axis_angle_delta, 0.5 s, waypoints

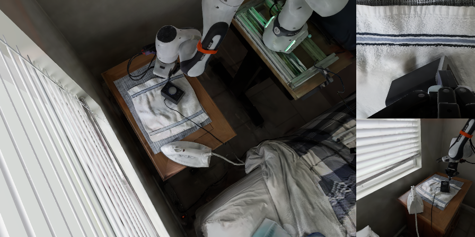R 539 -136 93, 2 0 -100, -99 12 -2, 0. Camera 766 300 1144, -14 -22 -97, -84 54 0

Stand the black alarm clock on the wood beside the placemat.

position: 1.4 4.0 2.5; rotation: 0.00 0.04 1.00 19.7; gripper: 6.3
